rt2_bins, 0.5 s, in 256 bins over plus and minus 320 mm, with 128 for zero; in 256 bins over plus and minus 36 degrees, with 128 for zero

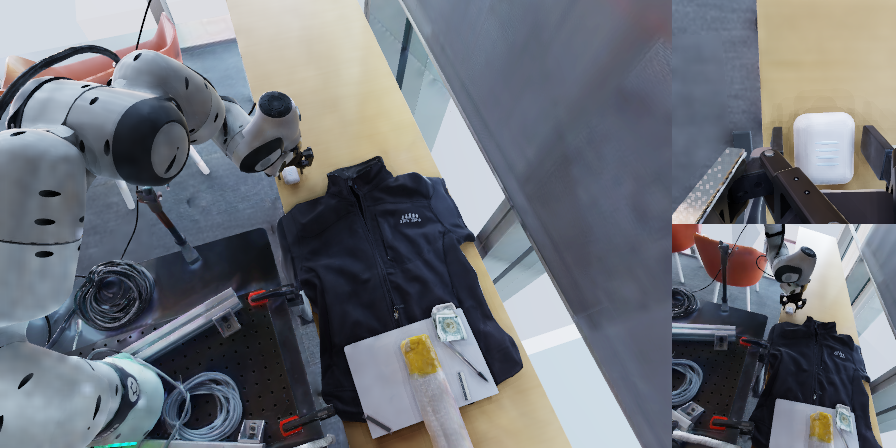R 413 508 15, 2 15 -99, 100 1 2, 59. Camera 370 -139 1020, 11 41 -90, 96 -26 0

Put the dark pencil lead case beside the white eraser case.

0 130 107 157 126 129 97 82
